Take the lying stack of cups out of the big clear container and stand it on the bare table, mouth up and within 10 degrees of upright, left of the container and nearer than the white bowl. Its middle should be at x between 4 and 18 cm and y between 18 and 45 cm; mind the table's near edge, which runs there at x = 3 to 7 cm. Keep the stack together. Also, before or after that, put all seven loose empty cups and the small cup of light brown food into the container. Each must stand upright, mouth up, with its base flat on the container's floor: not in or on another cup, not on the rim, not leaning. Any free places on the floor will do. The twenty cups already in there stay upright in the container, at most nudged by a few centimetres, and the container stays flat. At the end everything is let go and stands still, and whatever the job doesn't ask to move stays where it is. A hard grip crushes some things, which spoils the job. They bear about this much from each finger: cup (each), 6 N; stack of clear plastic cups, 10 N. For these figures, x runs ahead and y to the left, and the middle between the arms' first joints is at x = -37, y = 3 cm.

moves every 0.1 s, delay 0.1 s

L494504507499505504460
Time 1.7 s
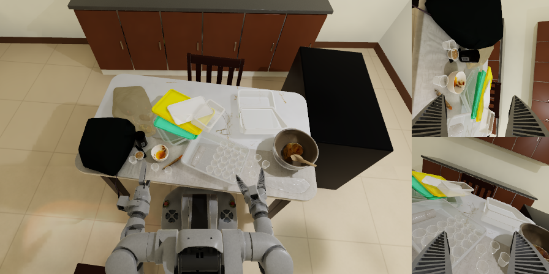C559 R559776369494538592593469519119e555747203 L437778365495533594497406533119e448748204

L488508514498510508460
L487509522498516513460e421524522
L486509525497521517479e408516530
L487510524496523519488
L489508523497523519500
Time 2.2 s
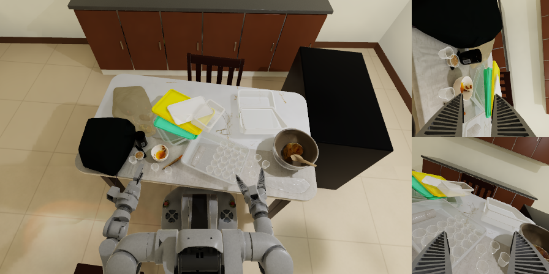C559 R559776369494538592593469519119e555747203 L429783370506538592518409537055e424755211

L489509520497523519500
L489509518496523519500
L489508518496523519500
L489507518496523519500
L489507517496523519500
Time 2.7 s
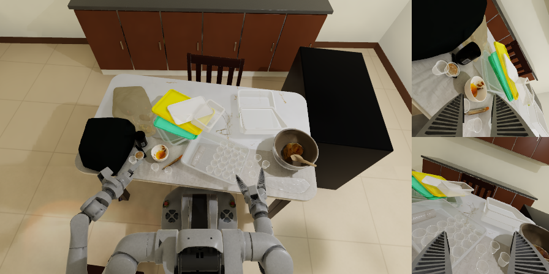C559 R559776369494538592593469519119e555747203 L420790377527550582559424528053e390748231

L487507516496522519500
L485507516496522519500
L486507516496522519500
L485506517496522519500
L484505518496522519500e490444556
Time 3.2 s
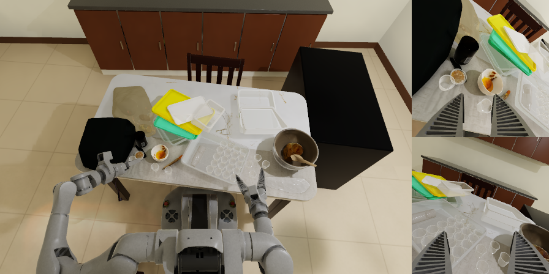C559 R559776369494538592593469519119e555747203 L411796385537568563588452501053e373729260

L482503519496521519500e497439554
L482504518496521519500
L484498519499516515500
L486494519501512512500
L491488523502511510500
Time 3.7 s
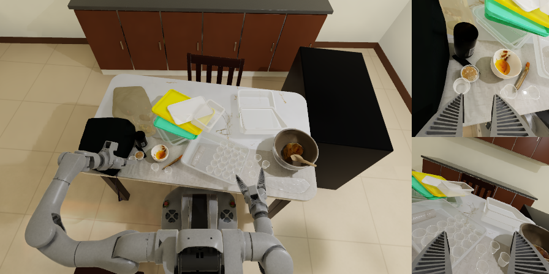C559 R559776369494538592593469519119e555747203 L402805388534584542593476473053e372707285

L493484526503511509500
L491490528502515512500
L492497529501518514500e503518534
L500502524501516511500
L505506518501513508500
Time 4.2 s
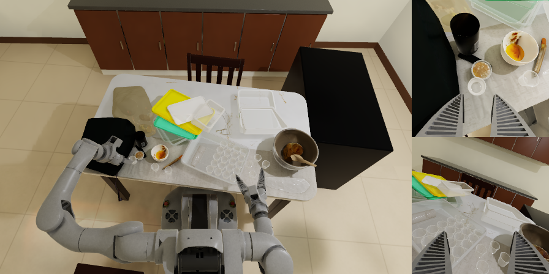C559 R559776369494538592593469519119e555747203 L395810394524592532588494452053e373712297

L505502512501507504500
L505496508
L501496504
hold
hold
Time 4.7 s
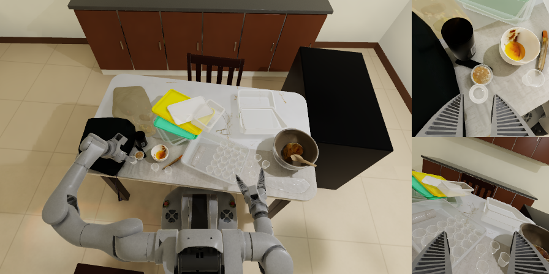C559 R559776369494538592593469519119e555747203 L396811398522593530583499445053e374714302

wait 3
L501505501
L502510502
L503516503
L504519504
L504518504
L504516505
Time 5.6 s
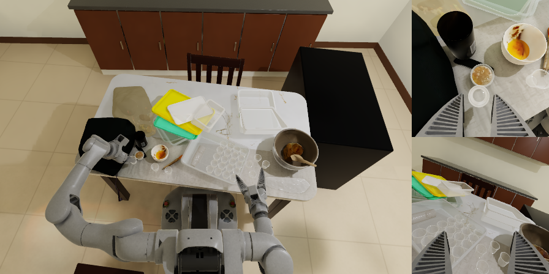C559 R559776369494538592593469519119e555747203 L397816399521593530583499445053e374717304

L504512504
L503509503
L502506502
L501505502
L500503501
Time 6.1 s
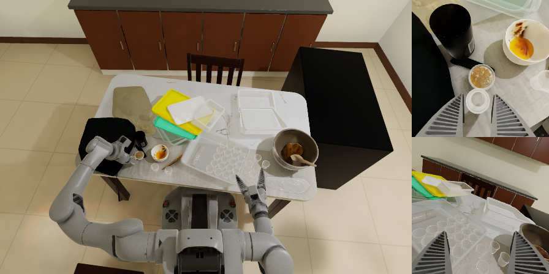C559 R559776369494538592593469519119e555747203 L398821401521593530583499445053e375720306

hold
L500500501501500500486
L500500501501500500486
L501500500500501500494
hold
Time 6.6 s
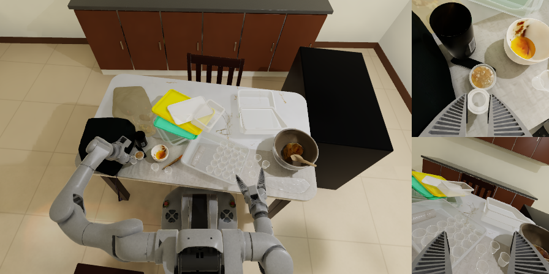C559 R559776369494538592593469519119e555747203 L397822401521593531583499445040e375720305

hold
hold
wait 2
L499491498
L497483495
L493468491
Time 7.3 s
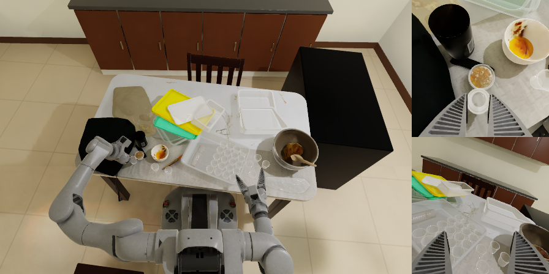C559 R559776369494538592593469519119e555747203 L398820400522593530583499444040e375718305

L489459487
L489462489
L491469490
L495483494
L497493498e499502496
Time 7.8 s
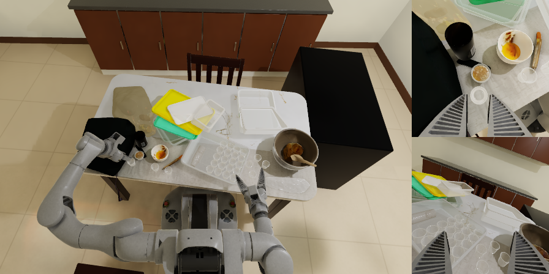C559 R559776369494538592593469519119e555747203 L395805396522593530583499444040e373710300

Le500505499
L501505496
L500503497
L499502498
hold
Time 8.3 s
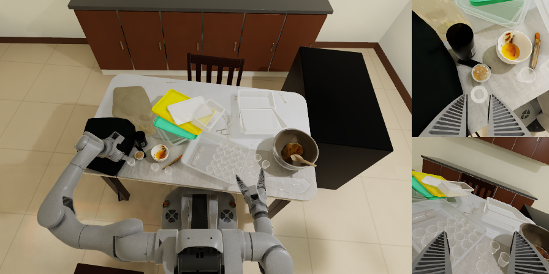C559 R559776369494538592593469519119e555747203 L394803395522593530583499444040e373710299

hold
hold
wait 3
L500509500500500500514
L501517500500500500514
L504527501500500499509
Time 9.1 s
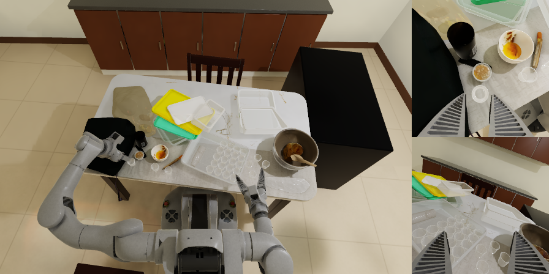C559 R559776369494538592593469519119e555747203 L394804395521593530583499444045e373711299

L506532502
L506531502
L507528502
L505522503
L504516503
